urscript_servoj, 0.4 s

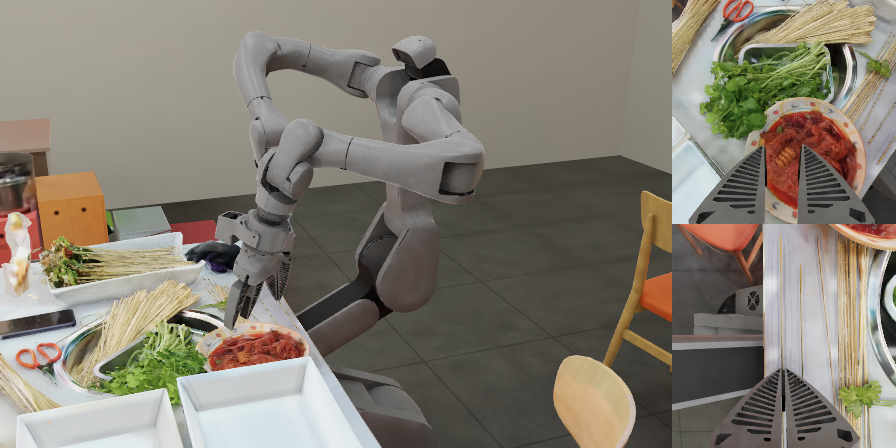R joints 24 -6 -122 -109 102 -57 -2, 78 25 32, 0 0 -100, 100 6 0, 0. L joints 40 84 37 -121 -51 75 -41, 223 319 137, 25 -24 -94, -71 -71 0, 44. Base. Camera 440 1677 831, -28 -90 -34, -96 30 0
servoj([0.4244, -0.1112, -2.1208, -1.9020, 1.7872, -0.9964, -0.0286]) # right
rq_move(254) # right
servoj([0.6989, 1.4657, 0.6502, -2.1120, -0.8922, 1.3034, -0.7169]) # left
rq_move(161) # left
set_base([0.000, 0.000, 0.0000])

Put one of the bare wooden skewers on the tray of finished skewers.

servoj([0.4572, -0.1362, -2.1131, -1.9167, 1.7727, -1.0072, 0.0066]) # right
rq_move(255) # right
